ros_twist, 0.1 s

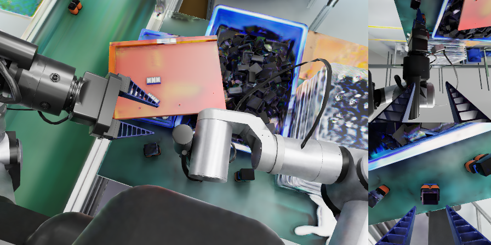R 255 -24 128, 6 0 -100, -25 -97 -2, 57. L 282 103 365, 14 -81 -57, 99 17 0, 57. Camera 143 -10 835, 30 10 -95, 30 -95 0

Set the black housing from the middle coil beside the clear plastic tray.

right_twist: {linear: {x: 0.000, y: 0.000, z: 0.000}, angular: {x: 0.01, y: 0.02, z: 0.00}}
right_gripper: {position: 0.058}
left_twist: {linear: {x: 0.000, y: 0.000, z: 0.000}, angular: {x: 0.00, y: 0.00, z: 0.00}}
left_gripper: {position: 0.057}
